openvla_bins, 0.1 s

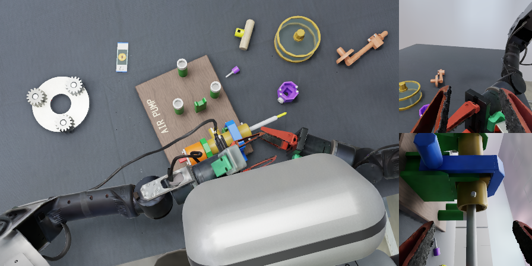R 147 -3 972, -95 -31 5, 0 -18 -98, 67. L 126 28 843, 91 -42 8, 42 89 -15, 42. Camera 1037, 0 -17 -98

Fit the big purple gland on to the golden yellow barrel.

131 128 127 128 128 128 189 128 128 128 128 128 128 117
